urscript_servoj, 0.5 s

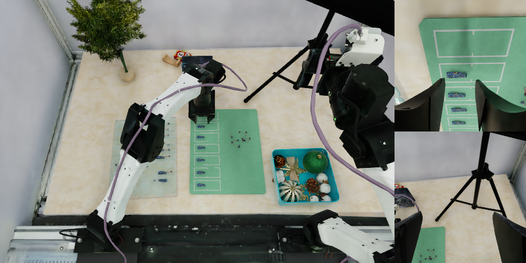R joints 21 56 78 -28 24 4, 315 -265 424, 99 -7 -11, -7 -100 -4, 86. L joints -35 142 130 -66 -7 -34, 409 22 38, 21 0 -98, -1 -100 0, 40. Camera -155 16 959, 49 2 -87, 0 -100 -2
servoj([0.3580, 0.9811, 1.3633, -0.4812, 0.4234, 0.0746]) # right
rq_move(0) # right
servoj([-0.6110, 2.4871, 2.2608, -1.1597, -0.1231, -0.5946]) # left
rq_move(137) # left

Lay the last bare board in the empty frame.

servoj([-0.5717, 2.2147, 1.9216, -1.1132, -0.1065, -0.5677]) # left
rq_move(141) # left
